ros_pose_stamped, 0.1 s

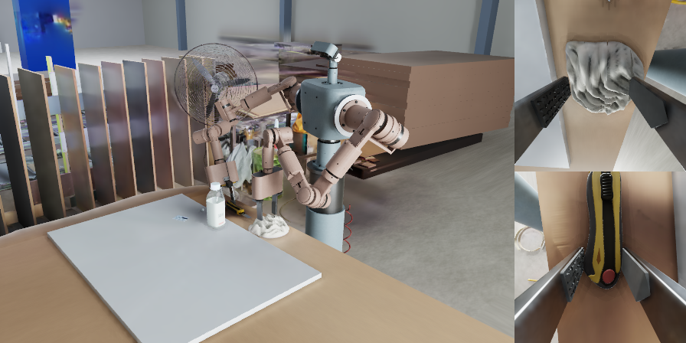R 418 -142 22, -10 36 -93, 97 25 -1, 43. L 335 124 71, 0 0 -100, -91 -41 0, 76. Camera 948 1677 863, -32 -88 -34, -94 34 0
right_pose: {position: {x: 0.4185, y: -0.1419, z: 0.0224}, orientation: {x: -0.602, y: -0.775, z: -0.114, w: 0.155}}
right_gripper: {position: 0.0431}
left_pose: {position: {x: 0.3351, y: 0.1238, z: 0.0712}, orientation: {x: -0.841, y: 0.542, z: -0.001, w: 0.002}}
left_gripper: {position: 0.0756}

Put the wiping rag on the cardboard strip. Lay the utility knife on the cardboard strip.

right_pose: {position: {x: 0.4184, y: -0.1418, z: 0.0180}, orientation: {x: -0.602, y: -0.776, z: -0.114, w: 0.154}}
right_gripper: {position: 0.0254}
left_pose: {position: {x: 0.3343, y: 0.1213, z: 0.0729}, orientation: {x: -0.840, y: 0.542, z: -0.001, w: 0.000}}
left_gripper: {position: 0.0763}
